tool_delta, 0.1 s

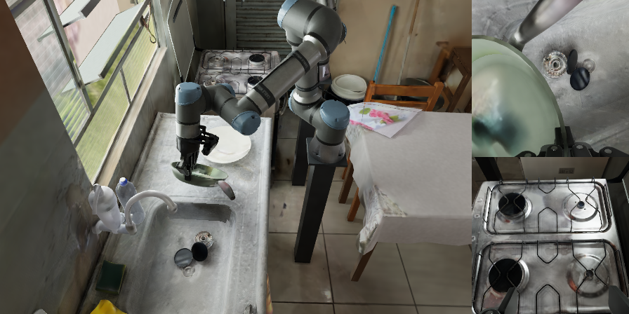R -25 886 2056, -3 86 -51, -100 0 8, 87. L -175 923 804, -9 97 -24, -33 -25 -91, 6. Camera 1109, -1 72 70, 100 2 0

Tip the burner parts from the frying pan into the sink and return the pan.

R500500500 L475387486541500499494
